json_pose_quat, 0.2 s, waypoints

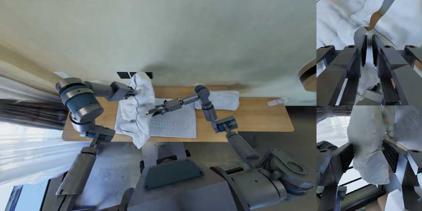R 380 49 264, -6 93 -37, -15 -37 -92, 45. L 515 115 335, 31 -28 -91, 41 -82 39, 9. Camera 246 20 874, 28 -6 -96, -21 -98 0
{"right": {"position": [0.380, 0.049, 0.264], "rotation": [0.558, -0.826, 0.049, 0.067], "gripper": 0.045}, "left": {"position": [0.515, 0.115, 0.335], "rotation": [0.176, 0.947, 0.241, 0.118], "gripper": 0.009}}

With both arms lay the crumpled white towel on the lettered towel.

{"right": {"position": [0.378, 0.038, 0.256], "rotation": [0.558, -0.826, 0.044, 0.069], "gripper": 0.000}, "left": {"position": [0.514, 0.104, 0.327], "rotation": [0.175, 0.946, 0.244, 0.119], "gripper": 0.000}}
